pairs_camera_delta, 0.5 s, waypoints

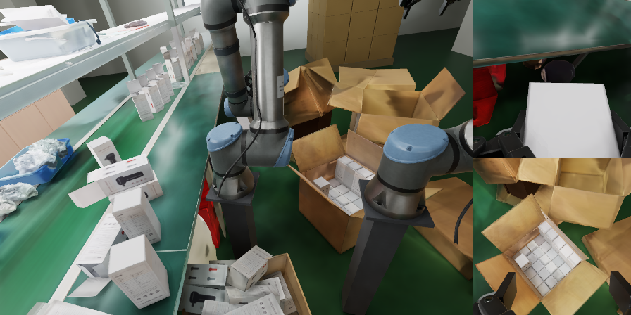R 569 -436 703, 24 38 89, 96 6 -29, 88. L 28 -246 1114, -43 17 89, 39 -85 35, 75. Camera 1314, -13 -80 -59

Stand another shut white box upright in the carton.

L: position x=+175 y=+76 z=+70 rotation rx=+1.6 ry=+9.2 rz=+6.7 grip=-1
